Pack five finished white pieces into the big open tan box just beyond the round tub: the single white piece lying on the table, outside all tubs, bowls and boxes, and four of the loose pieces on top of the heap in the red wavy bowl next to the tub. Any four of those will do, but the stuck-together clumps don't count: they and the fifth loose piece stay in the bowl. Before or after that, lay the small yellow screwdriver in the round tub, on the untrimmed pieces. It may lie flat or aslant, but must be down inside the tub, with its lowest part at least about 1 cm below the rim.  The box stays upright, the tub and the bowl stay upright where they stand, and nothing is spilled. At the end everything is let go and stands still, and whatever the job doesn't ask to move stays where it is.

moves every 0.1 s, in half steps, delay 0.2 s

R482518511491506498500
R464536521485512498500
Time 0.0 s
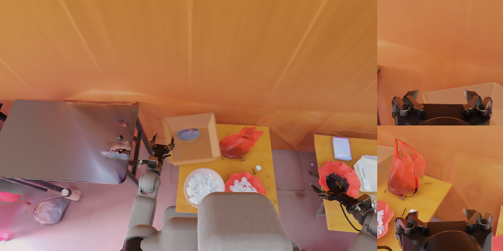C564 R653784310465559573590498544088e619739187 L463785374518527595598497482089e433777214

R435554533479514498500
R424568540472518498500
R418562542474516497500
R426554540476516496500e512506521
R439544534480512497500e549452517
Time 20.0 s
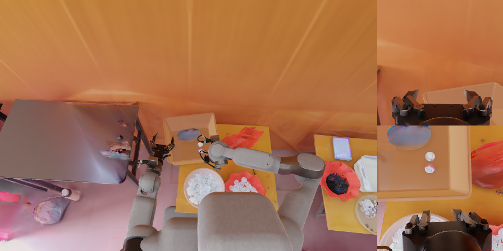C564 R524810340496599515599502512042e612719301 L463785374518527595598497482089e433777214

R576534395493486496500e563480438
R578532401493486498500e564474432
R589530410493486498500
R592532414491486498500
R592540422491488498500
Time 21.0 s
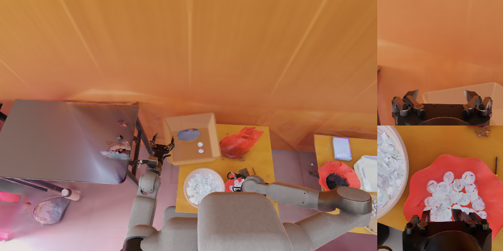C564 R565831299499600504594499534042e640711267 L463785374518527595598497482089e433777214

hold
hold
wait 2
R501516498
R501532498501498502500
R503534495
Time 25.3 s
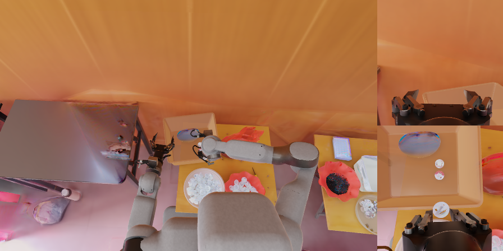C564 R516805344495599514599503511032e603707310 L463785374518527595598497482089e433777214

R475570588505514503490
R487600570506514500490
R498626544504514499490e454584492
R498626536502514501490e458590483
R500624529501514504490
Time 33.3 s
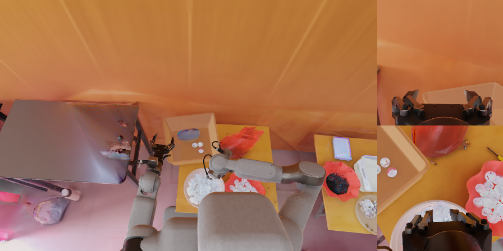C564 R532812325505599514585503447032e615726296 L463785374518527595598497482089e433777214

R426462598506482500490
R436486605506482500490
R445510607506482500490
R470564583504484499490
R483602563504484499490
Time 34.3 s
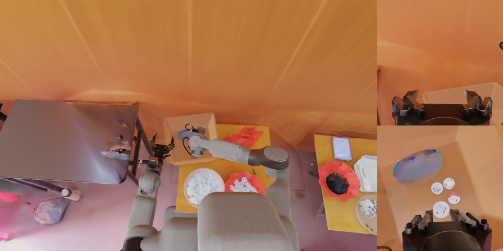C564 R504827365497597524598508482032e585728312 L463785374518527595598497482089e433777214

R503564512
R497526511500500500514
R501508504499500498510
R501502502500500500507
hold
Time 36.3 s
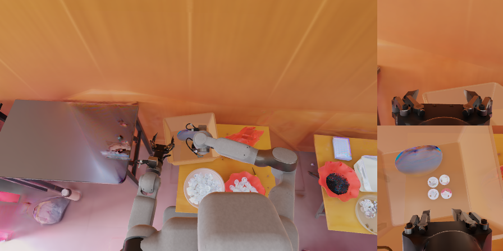C564 R508819360497598519600504499041e592727310 L463785374518527595598497482089e433777214

R591488424496486499500e596458450
R598512420494488500500e594462442
R601518423495488497500
R601522423495488497500
R600526420493488498500
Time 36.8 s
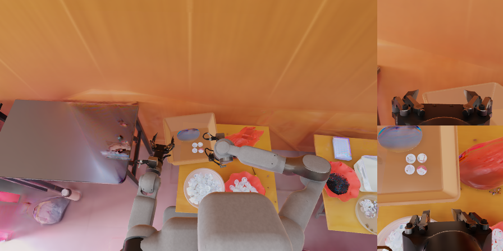C564 R530810342496599514600503509041e616717299 L463785374518527595598497482089e433777214

R600526421491488498500
R600524421491488498500
R601524423493490498500
R600526421493490498500e548462412
R595526425493490498500e536442429
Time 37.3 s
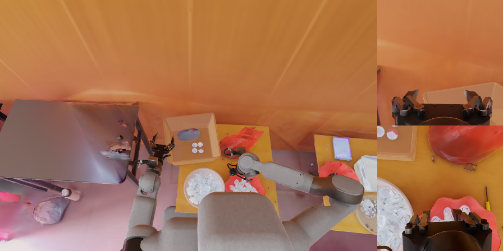C564 R561817322497600507598501521041e636710275 L463785374518527595598497482089e433777214

R593524432495490497500
R590530437495490495500
R590538437493490496500e512452463
R560548462495494497500
R534556482
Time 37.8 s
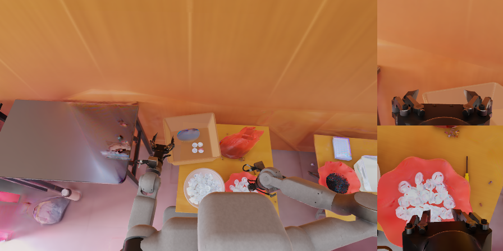C564 R585826303499600502595500531041e644698259 L463785374518527595598497482089e433777214

R511534495
R505512495
hold
hold
hold
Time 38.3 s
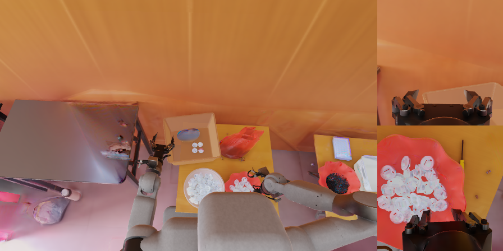C564 R592834299500600500595500532041e644697260 L463785374518527595598497482089e433777214

hold
R501514502
R501530504
R502532501
R504526499500498500500
R501520498e487492535
R501518498e486488539
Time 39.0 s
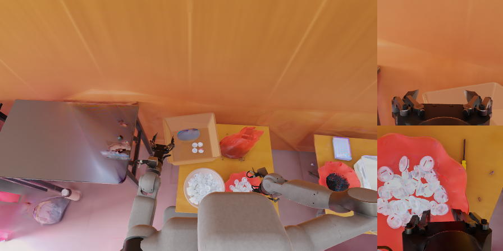C564 R591839300500600501595500532041e643698263 L463785374518527595598497482089e433777214

R504508501
R504504501
R501500502500500500482
R500500500500500500482
R500500500500500500488
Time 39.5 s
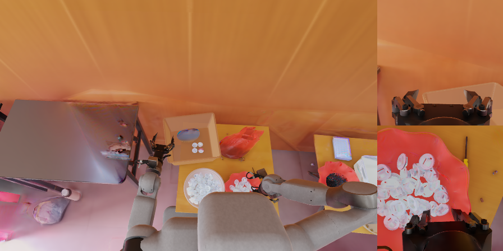C564 R592842300500600501594500533039e641697268 L463785374518527595598497482089e433777214

R500500500500500500493
R500500500500500500493
R500500500500500500493
R500482500
R500464500
R498446501
R496438499
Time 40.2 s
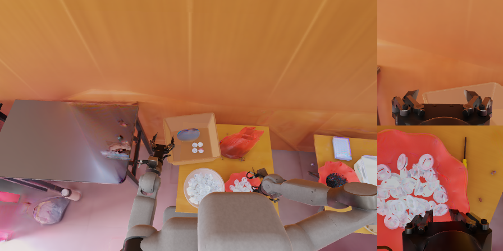C564 R592840300500600500594500533032e642696267 L463785374518527595598497482089e433777214

R494460502e505478482
R495486504e499486504
R499500498
hold
hold
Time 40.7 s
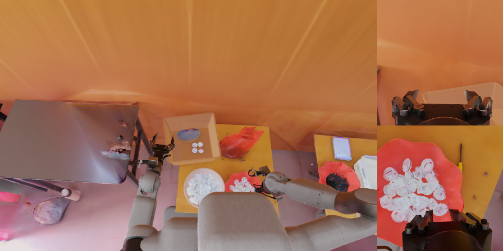C564 R592830300500600501594500533032e644692261 L463785374518527595598497482089e433777214

hold
R489476505501502502490
R479454514
R448442542505504505490
R421442560509504508490
R406452571510504507490e465468583
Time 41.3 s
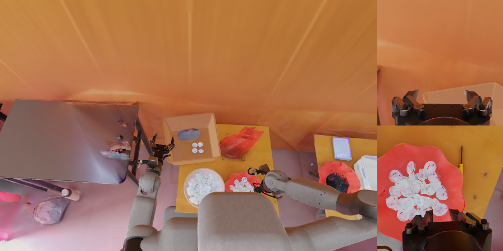C564 R588825302499600500595501531032e643690261 L463785374518527595598497482089e433777214

R402462572509506508490e454466601
R402468572508504506490
R405472577508504506490
R403472575508504506490
R405472575508506506490
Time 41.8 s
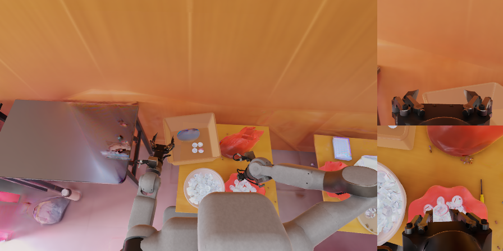C564 R563814319492599507596506526032e634684281 L463785374518527595598497482089e433777214

R402472574508506506490
R403472575508506506490
R401472576508506506490e445518555
R402472578508506506490e447528548
R399482577509506508490
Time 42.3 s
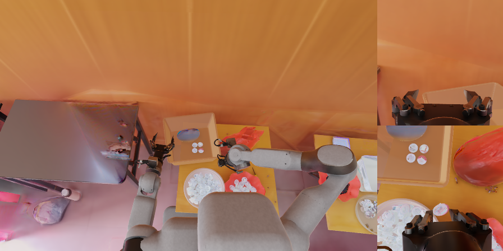C564 R537807337487598514597510522032e618683299 L463785374518527595598497482089e433777214

R400490580509508508490
R410518578507508509490
R414542579509508508490e438580537
R434574569506508507490e447602526
R444594558504508507490
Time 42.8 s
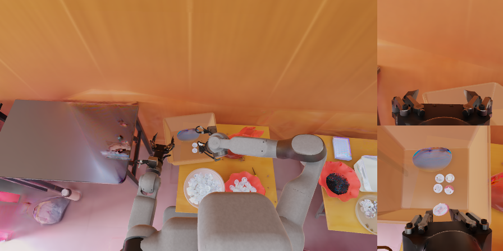C564 R511806356481596522597516518032e601692312 L463785374518527595598497482089e433777214

R463608552506510507490
R469614546506510507490
R482616540505508505490e459602489
R480606541505508505490e460602482
R485582529503508503490
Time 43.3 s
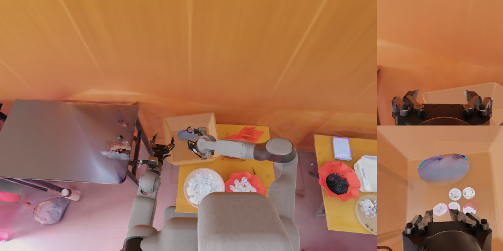C564 R497831369475593529597521514032e587714316 L463785374518527595598497482089e433777214

R490556524
R499524517502502499514
R506508507500502500510e500512494
R505500505500500500507e505508495
R505502503
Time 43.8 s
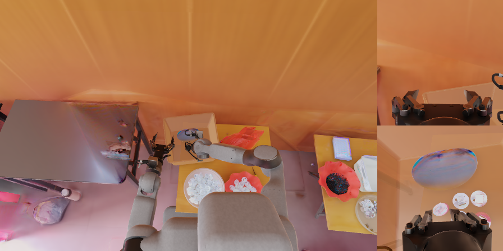C564 R494847374474591532597523511037e579728313 L463785374518527595598497482089e433777214

R503500503
hold
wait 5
R507474490496502501491
R515446481494504500491
R521406473492504500494
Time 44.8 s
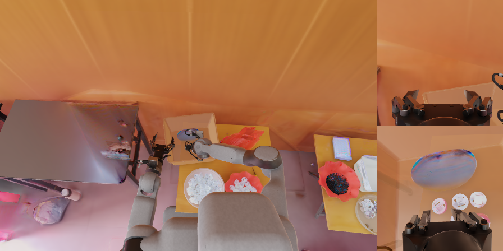C564 R494847374475591532597523511041e580729313 L463785374518527595598497482089e433777214

R520382459488504503500e571462488
R525372457487506504500e577464480
R524374452487506504500
R545386452488504503500
R567402450488504501500
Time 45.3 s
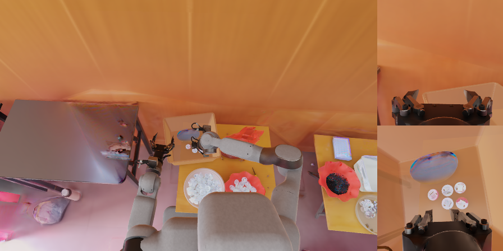C564 R504821365477595522597523501033e597719310 L463785374518527595598497482089e433777214

R596440450485506500500e591492441
R607468453488506501500e591510426
R619508451486508502500
R617522458486506502500
R618532462486508502500
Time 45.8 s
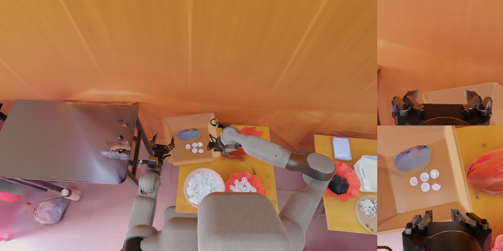C564 R524805354478597513597524493033e617713299 L463785374518527595598497482089e433777214

R623536463485508500500e554504428
R623538463485508500500e547504431
R624536469485510500500
R605528474488508501500
R585524478490506501500
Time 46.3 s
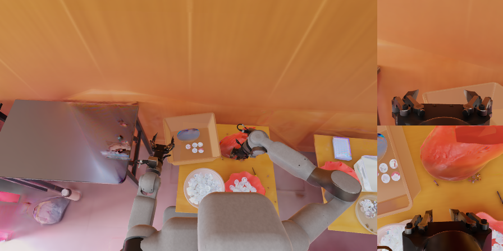C564 R559813344477597501596523483033e633711280 L463785374518527595598497482089e433777214

R565516486493504498500
R556510492495504497500
R545512489
R549512490495502497500
R554514487493502498500e473432535
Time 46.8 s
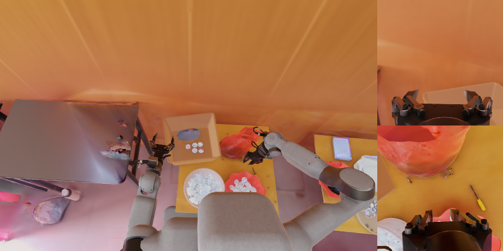C564 R577818339475597495595523477033e635695279 L463785374518527595598497482089e433777214

R559514489493504498500
R578526482493506496500
R583538478491504498500
R581568469489506497500e449498560
R576590468488506495500
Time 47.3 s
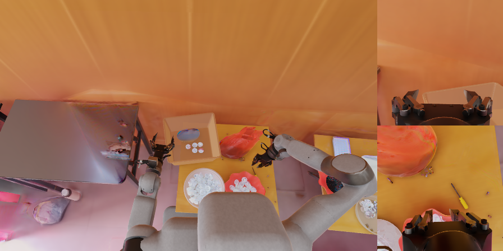C564 R588822335475596490594522473033e629682287 L463785374518527595598497482089e433777214

R539590468489506497500
R509576481493504498500e472556533
R493540498
R501512498
R503500503
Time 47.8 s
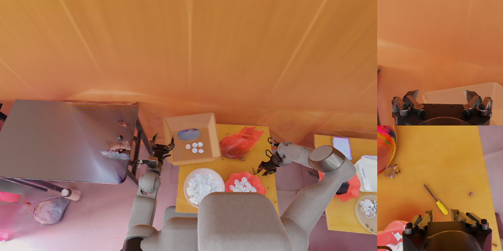C564 R600842328475595483593519467033e619690299 L463785374518527595598497482089e433777214

hold
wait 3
R495514497
R492528494
R491530490
R492522494
